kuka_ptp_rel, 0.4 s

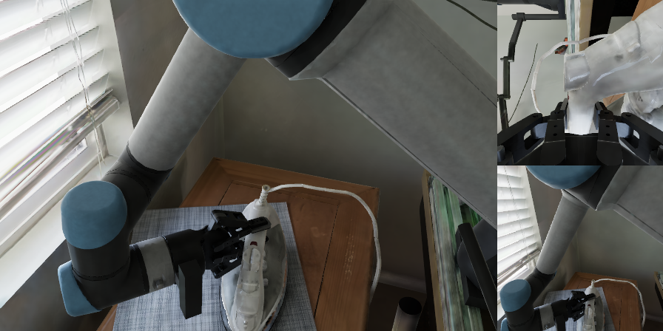R joints -177 -37 94 -64 -130 -93, 375 -6 120, -72 -69 -7, 7 4 -100, 26. Camera 245 485 621, 23 -78 -58, -96 -28 0

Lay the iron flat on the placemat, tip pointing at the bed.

PTP_REL {A1 0.00, A2 -0.08, A3 -0.01, A4 -0.06, A5 0.02, A6 -0.16}
GRIP(50.6)
